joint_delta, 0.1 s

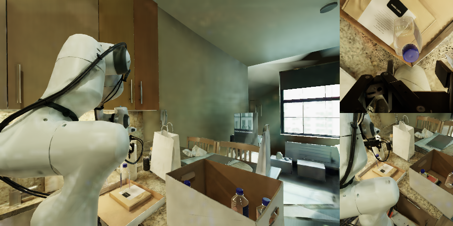R joints 45 20 -1 -118 -2 150 9, 455 446 255, 13 11 -99, -62 79 0, 60. Camera -105 -348 547, 81 59 0, 59 -81 -2

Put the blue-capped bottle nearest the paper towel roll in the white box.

R504542498512497529507501
